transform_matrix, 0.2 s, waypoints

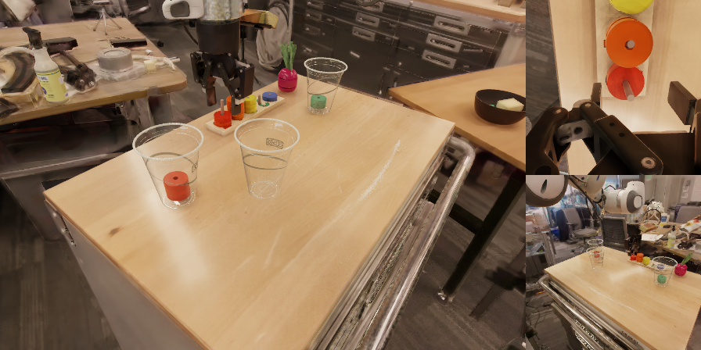R 778 40 52, -1 -1 -100, -100 -5 1, 64. Camera 341 455 348, 49 -62 -62, -77 -64 4
matrix: 0.049 -0.999 -0.012 0.778 -0.999 -0.049 -0.013 0.040 0.012 0.012 -1.000 0.052; gripper: 0.064

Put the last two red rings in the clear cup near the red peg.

matrix: 0.047 -0.999 -0.005 0.784 -0.999 -0.047 -0.003 0.037 0.003 0.005 -1.000 0.031
